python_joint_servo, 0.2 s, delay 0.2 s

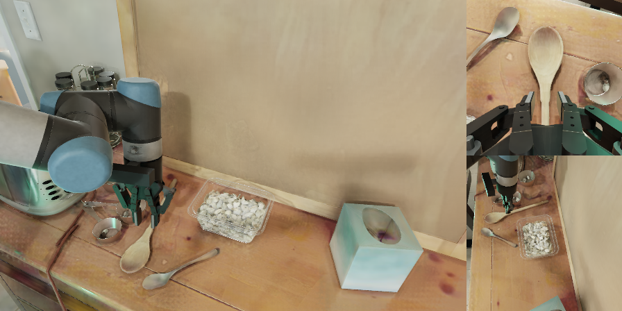R joints -220 -85 116 -114 -100 123, 399 -212 53, -19 -5 -98, -31 95 1, 30. Camera 77 -568 547, 74 35 -57, 45 -89 4
arm.servo_j([-3.837, -1.492, 2.027, -1.993, -1.738, 2.138])
arm.gripper.move(0.030)

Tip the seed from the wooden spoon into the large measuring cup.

arm.servo_j([-3.943, -1.672, 1.993, -1.873, -1.613, 2.023])
